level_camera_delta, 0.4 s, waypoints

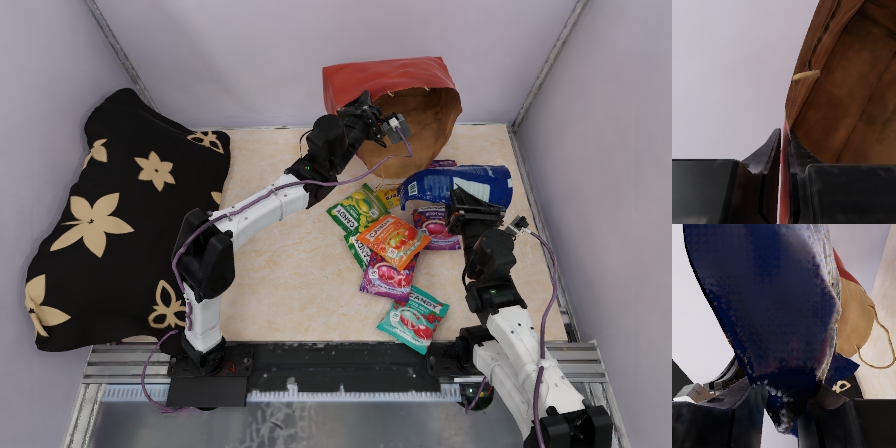R 233 685 470, 5 0 100, -9 100 0, 23. L 50 581 649, 56 -14 82, 46 87 -17, 4. Camera 957, -3 87 50, 100 3 0

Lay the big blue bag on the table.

R500500500500500500477 L427530479475482497496
